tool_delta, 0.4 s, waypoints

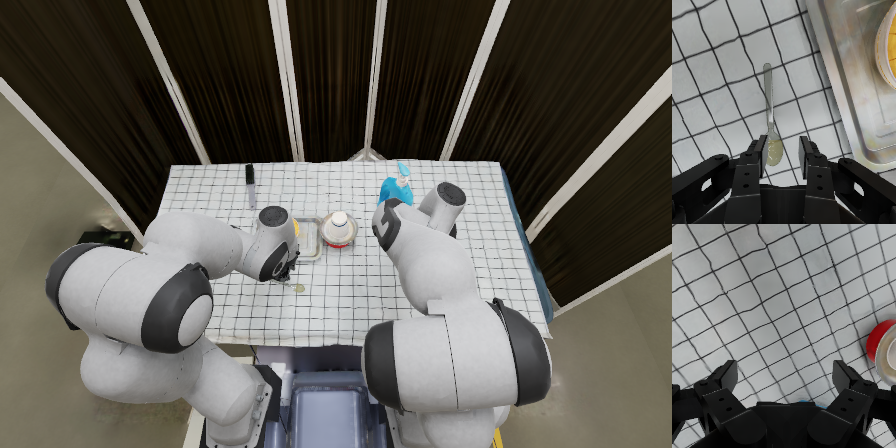R 205 951 484, -14 99 8, -88 -16 45, 85. L -154 1030 450, -1 100 0, 38 0 92, 29. Camera 1114, 0 85 52, 100 0 0

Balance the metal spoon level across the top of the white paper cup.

R500500500500500500501 L509482555500499492501
